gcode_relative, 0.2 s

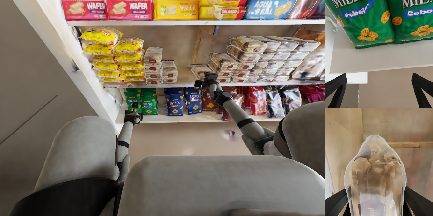R 710 -244 78, 99 13 -2, 2 0 100, 50. L 590 290 -206, 73 15 -66, -2 -97 -24, 89. Base. Camera 63 59 415, 70 0 -72, 0 -100 0

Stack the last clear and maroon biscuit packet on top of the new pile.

T1 G91 G1 X-0.2 Y13.0 Z27.1 A0.2 B0.5 C-0.3 S44.9
